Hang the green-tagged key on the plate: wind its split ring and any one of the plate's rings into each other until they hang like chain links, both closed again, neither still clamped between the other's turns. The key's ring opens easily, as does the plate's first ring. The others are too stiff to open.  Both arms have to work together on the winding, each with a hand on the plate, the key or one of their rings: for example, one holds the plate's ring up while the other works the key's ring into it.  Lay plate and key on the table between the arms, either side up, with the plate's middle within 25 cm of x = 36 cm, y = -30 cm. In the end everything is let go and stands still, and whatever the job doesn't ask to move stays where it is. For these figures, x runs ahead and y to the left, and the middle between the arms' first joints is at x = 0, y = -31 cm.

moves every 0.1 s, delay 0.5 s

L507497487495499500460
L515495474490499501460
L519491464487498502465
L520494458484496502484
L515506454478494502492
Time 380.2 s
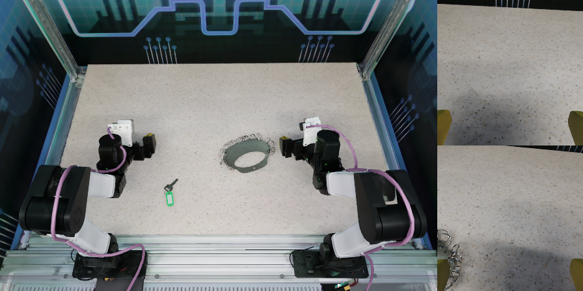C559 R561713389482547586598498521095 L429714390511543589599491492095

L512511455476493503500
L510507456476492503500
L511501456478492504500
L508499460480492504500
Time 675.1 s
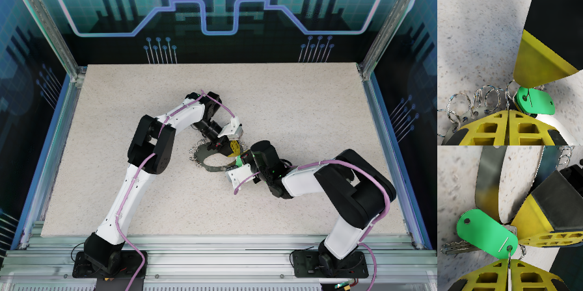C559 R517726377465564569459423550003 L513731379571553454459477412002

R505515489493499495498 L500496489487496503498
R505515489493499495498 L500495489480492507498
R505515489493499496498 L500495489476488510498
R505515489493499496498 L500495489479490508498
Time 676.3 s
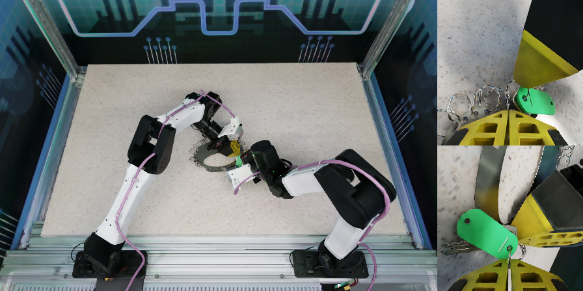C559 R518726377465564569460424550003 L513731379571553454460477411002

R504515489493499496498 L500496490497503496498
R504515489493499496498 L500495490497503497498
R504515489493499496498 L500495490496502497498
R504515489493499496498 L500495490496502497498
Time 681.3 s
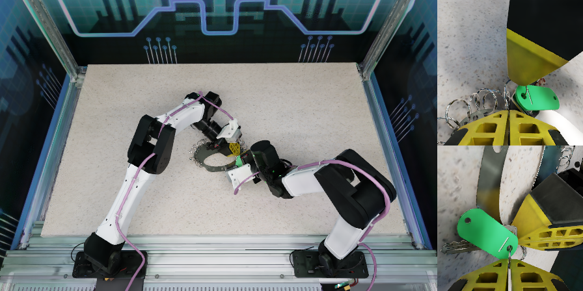C559 R517726377464564568459424550003 L513731379571553454451491413003

R509525481489499493498 L500497495487493505500
R509525481489498493498 L500497496494498501500
R508524481489498493498 L500498496499501498500
R508524481489498493498 L500497496501503496500
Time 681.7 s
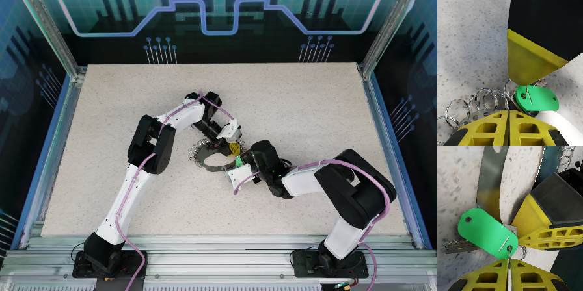C559 R517726377465564568459424550003 L513731379571553454453487413003

R508524481489498493498 L500498496503504495500
R508524481489498493498 L500497496503504495500
R508524481489498493498 L500497496501503496500
R508524481489498493498 L500498496500502497500
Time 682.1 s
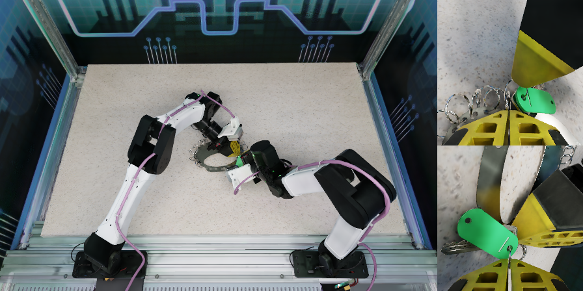C559 R518726377465564568459424551003 L514731379571553454458479412003

R508524481489498493498 L500497496500502497500
R508524481489498493498 L500497496499502497500
R508524481489498493498 L500497496499502497500
R508524481489498493498 L500497496499501497500
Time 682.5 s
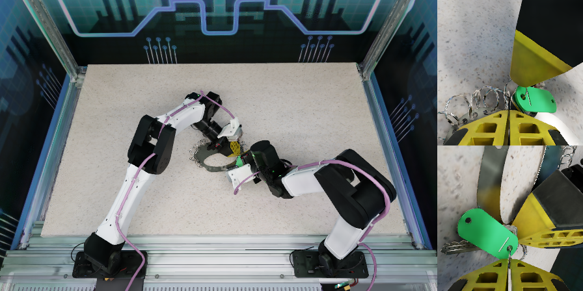C559 R518726377465564568459424551003 L514731379571553454456482412003

R508524481489498493498 L500497496
R508524481489498493498 L500497496
R508524481489498493498 L500497496
R508524481489498493498 L500497496
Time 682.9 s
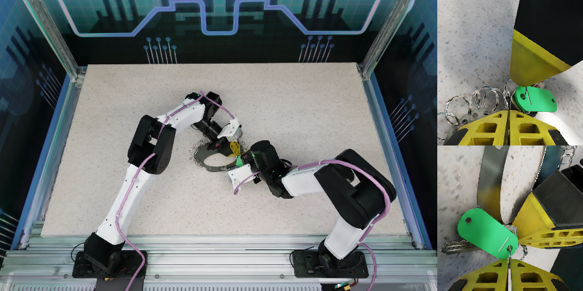C559 R518726377465564568459424551003 L514731379571553454455483412003

R508524481489498493498 L500497496
R508524481489498493498 L500497496
R500500500500500500498 L500500500500500500500
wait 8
R501504498498501500498
R502506496496502501498
R503507496496502501498
R503508495494505503498
R504509494492507504498
R504510493491509506498
R505511492490509507498
R505511492490510507498
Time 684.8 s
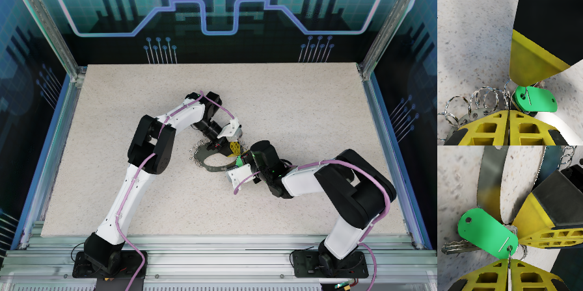C559 R518726377465564568460424551003 L514731379571553454455483412003

R505512492490510507498
R505512492490510507498
R505511492490510507498
R505512492490509506498
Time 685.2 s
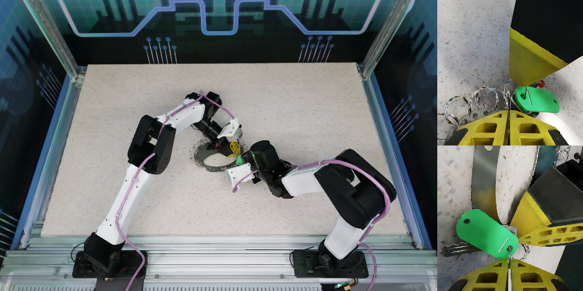C559 R518726377465564568467423555003 L514731379571553454455484412003

R505511492491508505498
R504511492492505502498
R504511492493503500498
R504510492494501499498
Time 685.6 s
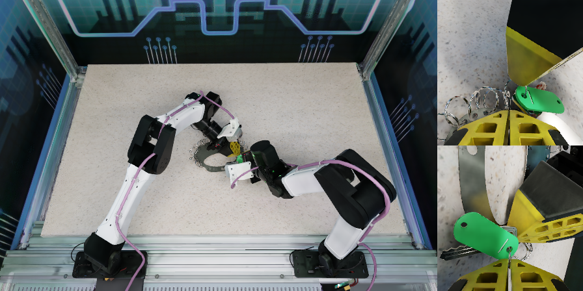C559 R518726377465564568479424561003 L514731379571553454455484412003

R503510492494501499498
R503510492495500498498
R503510492495500498498
R503510493495500498498
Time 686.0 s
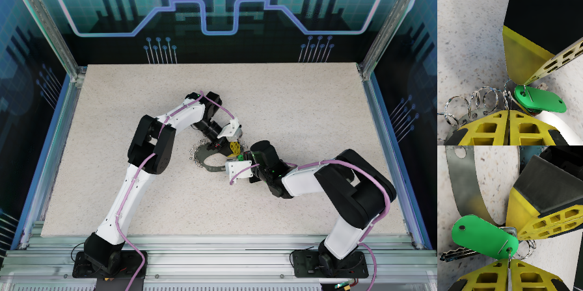C559 R518726377466565568488425565003 L514731379571553454455484412003

R503510492495500498498
R503510492495500498498
R499505494497498500498
R498504494497498500498
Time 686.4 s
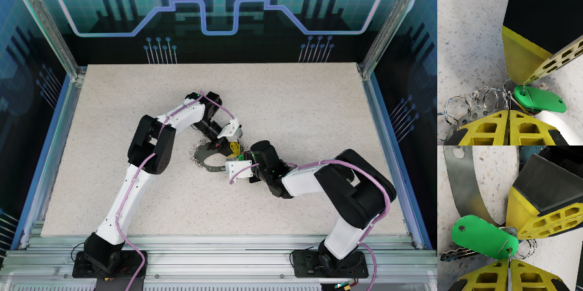C559 R518727377466565568489425566003 L514731379571553454455484412003

R498504494497498500498
R498504495497498500498
R498504495498498500498
R498504495498498500498
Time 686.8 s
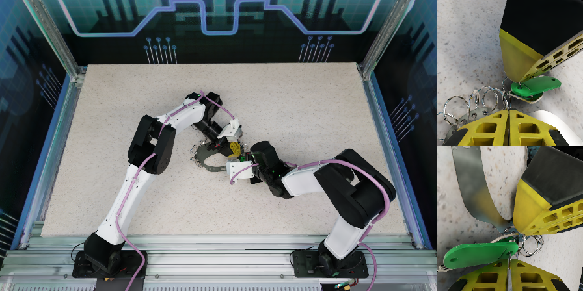C559 R520728376469567567489427567003 L514731379571553454455483412003

R498503495498498500498
R498503495
R498503495
R498503495
R498502497 L499500502
R497500498 L499500503
R497500498 L499500503
R498500498 L499500503
